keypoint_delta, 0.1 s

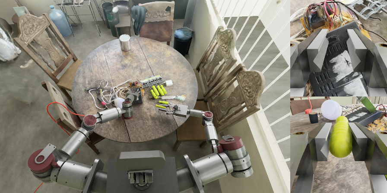R 108 1186 601, -95 16 27, 28 0 96, 21. L -90 1198 772, 11 67 74, 96 11 -24, 25. Camera 1276, -1 86 51, 100 1 0

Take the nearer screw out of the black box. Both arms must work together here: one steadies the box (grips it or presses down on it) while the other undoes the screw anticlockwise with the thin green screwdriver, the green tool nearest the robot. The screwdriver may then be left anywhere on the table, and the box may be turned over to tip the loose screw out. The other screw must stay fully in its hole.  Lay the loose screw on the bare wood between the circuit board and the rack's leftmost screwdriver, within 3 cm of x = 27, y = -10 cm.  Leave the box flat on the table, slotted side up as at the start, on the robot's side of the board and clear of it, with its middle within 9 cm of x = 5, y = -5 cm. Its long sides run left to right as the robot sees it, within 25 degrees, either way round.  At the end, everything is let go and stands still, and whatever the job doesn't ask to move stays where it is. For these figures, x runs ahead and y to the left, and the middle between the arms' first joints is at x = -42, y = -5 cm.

R499502498506502521494502479 L500500501494500500503501498
